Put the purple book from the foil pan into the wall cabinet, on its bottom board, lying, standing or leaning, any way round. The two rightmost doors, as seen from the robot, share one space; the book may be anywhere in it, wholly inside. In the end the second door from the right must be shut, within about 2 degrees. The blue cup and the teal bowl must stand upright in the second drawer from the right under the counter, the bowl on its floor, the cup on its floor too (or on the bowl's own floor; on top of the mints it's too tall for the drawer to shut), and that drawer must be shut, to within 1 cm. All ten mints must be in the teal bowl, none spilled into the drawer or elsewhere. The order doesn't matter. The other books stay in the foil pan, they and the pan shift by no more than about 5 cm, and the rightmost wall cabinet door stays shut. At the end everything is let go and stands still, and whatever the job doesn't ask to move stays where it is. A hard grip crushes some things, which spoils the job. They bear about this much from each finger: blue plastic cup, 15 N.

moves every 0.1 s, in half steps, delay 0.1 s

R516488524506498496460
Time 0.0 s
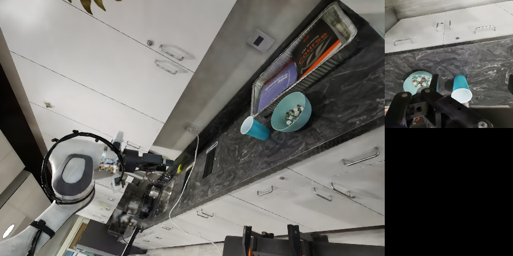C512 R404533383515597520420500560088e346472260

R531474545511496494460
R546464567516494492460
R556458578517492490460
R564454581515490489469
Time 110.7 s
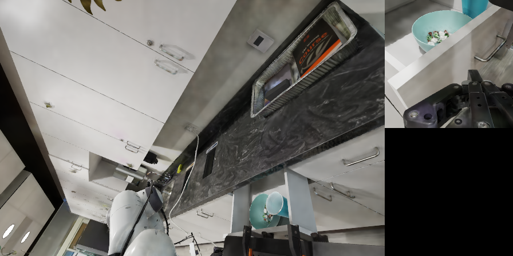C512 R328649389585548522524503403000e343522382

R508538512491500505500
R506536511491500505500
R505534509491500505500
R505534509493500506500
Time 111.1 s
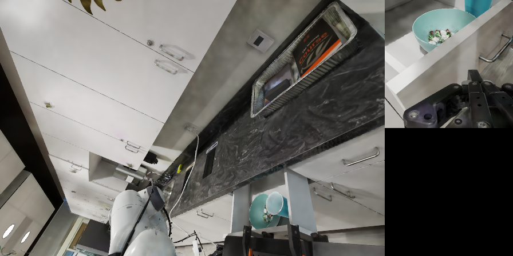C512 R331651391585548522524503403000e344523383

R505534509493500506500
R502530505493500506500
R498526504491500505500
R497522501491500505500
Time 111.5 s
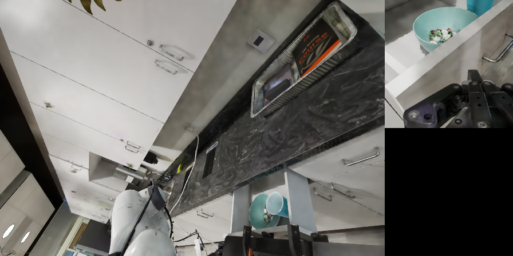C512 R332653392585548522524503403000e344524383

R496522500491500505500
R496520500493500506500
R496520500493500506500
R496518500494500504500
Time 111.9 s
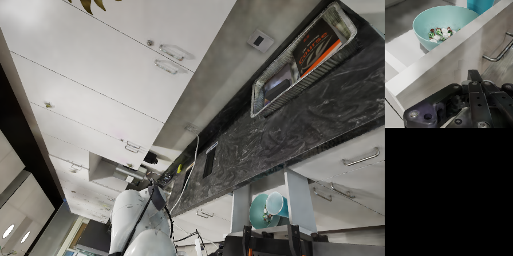C512 R332654392585549522524502403000e345524383

R498512499
R498508499
hold
hold
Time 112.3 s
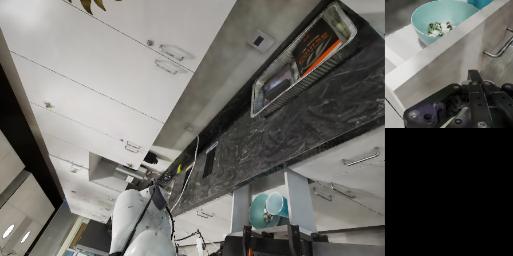C512 R332656392584550520524500403000e345525383

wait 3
R504498510
R510498522
R514498528
R517498531500498500500
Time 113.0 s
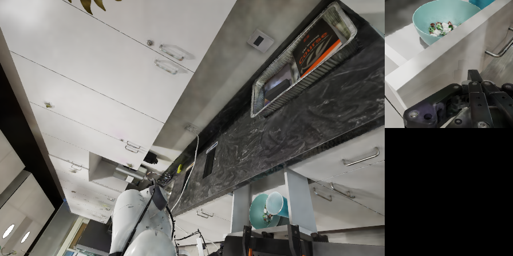C512 R332656393584550521524500403000e345525383

R520496534
R522496535
R530494554500496500500
R542492576500492500500
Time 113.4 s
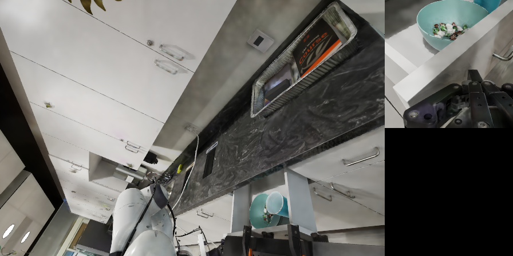C512 R334657397584551520524499403000e348525384

R552490598503492499500
R548488587503494499500
R550484592503494499500
R550484592503492499500
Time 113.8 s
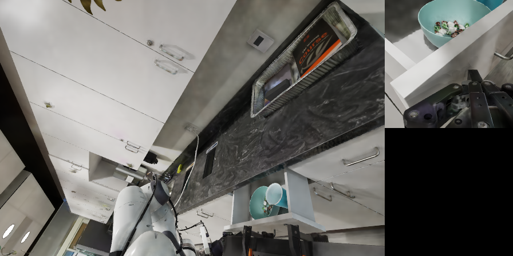C512 R339658406583551522526499404000e351525385

R551484597503490499500
R541484578503492499500
R544484581503492499500
R544484586503492499500
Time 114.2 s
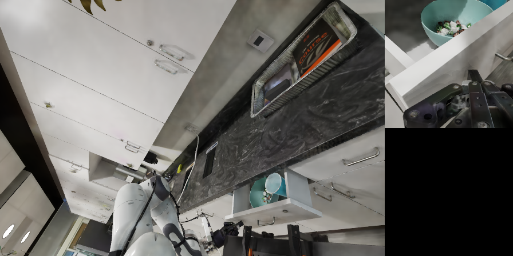C512 R345658418582551525529499404000e355524386

R550484594503492499500
R541484578503494499500e528490505
R543484583503494499500e530492506
R546484588503494499500
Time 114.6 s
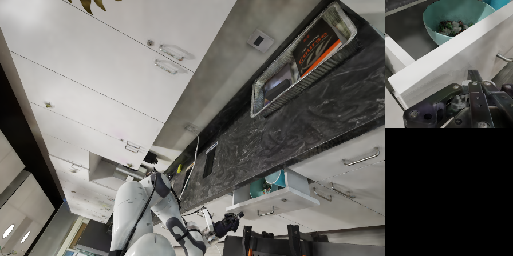C512 R350658428581551527532500405000e359523387

R550486594501492498500
R540486580503494499500
R538486574503494499500
R534488568503494499500
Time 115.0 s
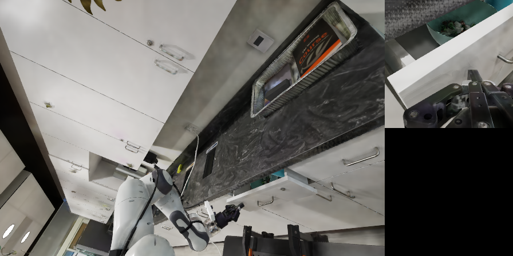C512 R356657438580552530535499406000e362523388

R529488560
R527488555
R524488547
R521490543503496499500
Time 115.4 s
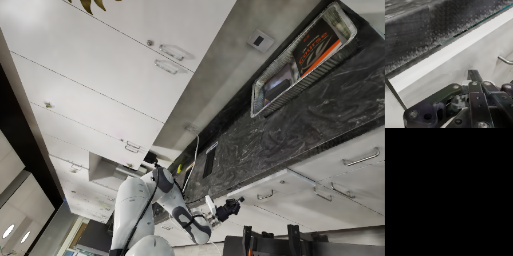C512 R360657445580552531536499407000e364524388

R519490538
R518492536
R516492530
R514492528
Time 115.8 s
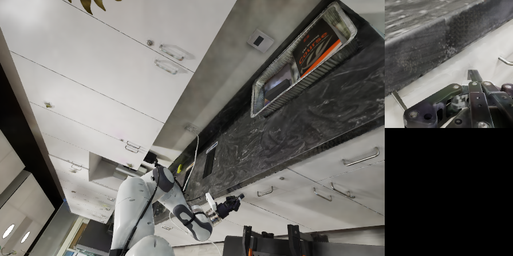C512 R361657449580551532538500407000e365524388

R498490499
R484486472
R483486469
R474474444503498499540
R471460425503500497540
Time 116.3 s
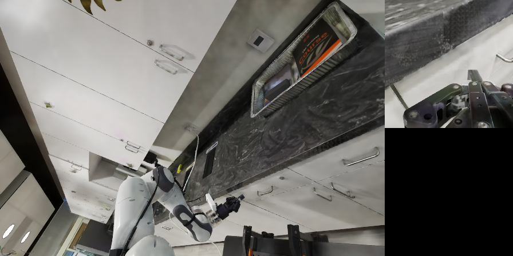C512 R360658447579552532539499408001e365523388

R472448417506502496540
R483422411506502496540
R494400411506504496540e511410485
R513384423506504496540e523396481
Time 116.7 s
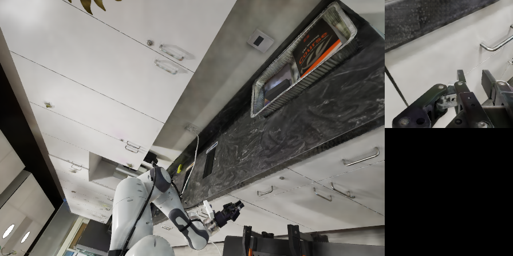C512 R355655437578553533540498408033e364519388

R525378435506506496540
R533404453505506498540
R530432465505506498533
R524456473505506498525
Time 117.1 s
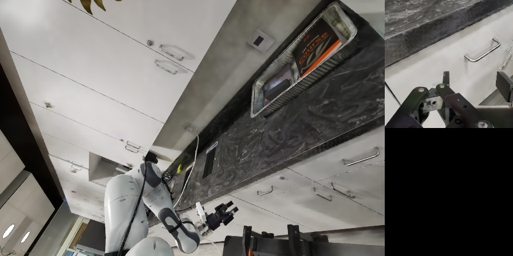C512 R355643431579552534541498409067e366510386

R515472474504506500516
R510478476504506500507
R508478480504506500500
R506478485503504499500
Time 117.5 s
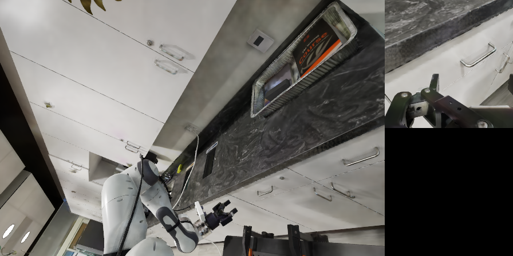C512 R357641429579551534540499408088e367506385

R506482492
R504488495
R503494499
hold
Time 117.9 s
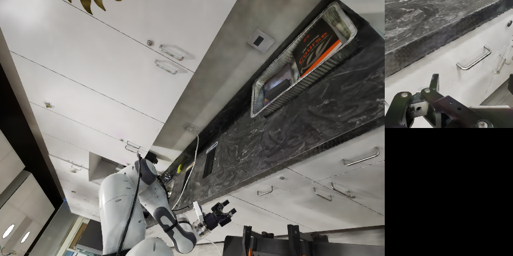C512 R357638428579551533539500408088e368504385

hold
R499504502
R499504502
R499504502
R499504502
R499504502
R499504502
R499504502
R499504502
R499504502
R499504502
R499504502
R499504502
R499504502
R499504502
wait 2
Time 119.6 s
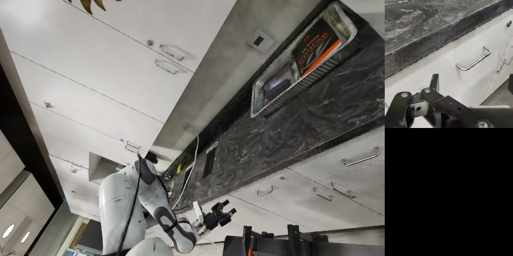C512 R358638428580551533538500408088e368504385

hold
hold
hold
hold
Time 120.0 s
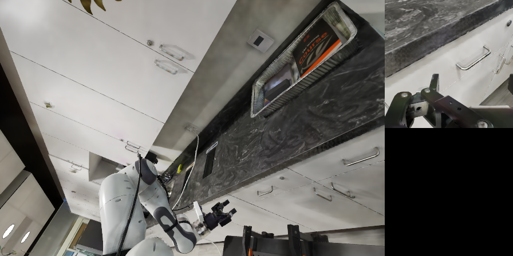C512 R358638428580551533538500408088e368505385

done
